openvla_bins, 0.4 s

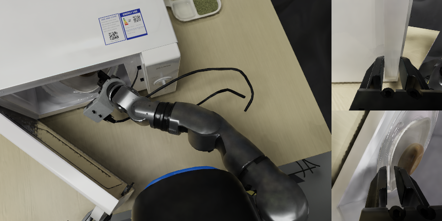R -175 -78 669, -52 -31 79, -61 -51 -60, 12. L -138 229 556, 59 -74 33, 80 58 -14, 21. Camera 708, 0 -25 -97

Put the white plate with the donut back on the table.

126 127 131 128 128 128 36 128 128 128 128 128 128 0
